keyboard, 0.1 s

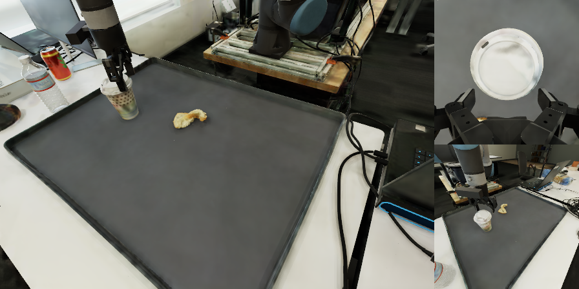R -287 330 584, 1 100 0, -4 0 100, 85. Camera 454, -5 73 68, 100 7 0

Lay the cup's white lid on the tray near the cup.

-
